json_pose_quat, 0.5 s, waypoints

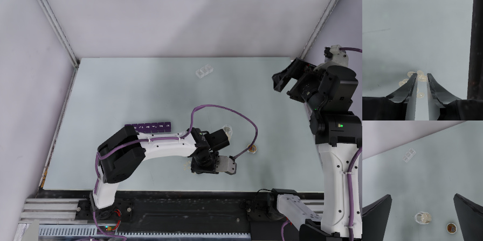R 303 -293 382, 95 5 -32, -8 -92 -37, 85. L 150 -45 30, -8 -25 -96, -98 19 3, 12. Camera -177 14 963, 51 2 -86, 1 -100 -1
{"right": {"position": [0.303, -0.293, 0.382], "rotation": [0.133, -0.800, 0.143, -0.568], "gripper": 0.085}, "left": {"position": [0.150, -0.045, 0.030], "rotation": [0.112, 0.632, -0.763, 0.071], "gripper": 0.012}}

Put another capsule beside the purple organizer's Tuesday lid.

{"left": {"position": [0.267, 0.099, 0.057], "rotation": [0.088, 0.801, -0.581, 0.115], "gripper": 0.000}}
